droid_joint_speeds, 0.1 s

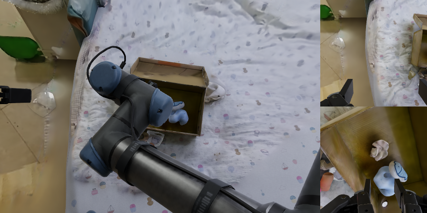R joints -33 -110 -94 -72 68 -1, 509 57 182, 26 -29 -92, 80 -47 38, 35. L joints -46 -53 -110 -85 69 39, 377 349 460, 50 -1 -86, 0 -100 1, 88. Camera 118 9 921, 47 2 -88, 5 -100 0

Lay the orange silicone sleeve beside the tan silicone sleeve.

[-0.04, 0.32, -0.27, 0.31, 0.29, 0.27, 0.59, 0.00, 0.00, 0.00, 0.00, 0.00, 0.00, 0.00]
